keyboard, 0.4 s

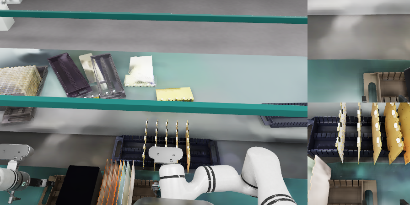R 45 774 338, 0 93 36, 100 1 -3, 63. L -404 779 355, 2 93 38, 100 0 -6, 63. Camera 884, 0 71 70, 100 0 0

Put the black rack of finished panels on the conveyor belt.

R> d29 r12 w5 L> a13 r15 z2
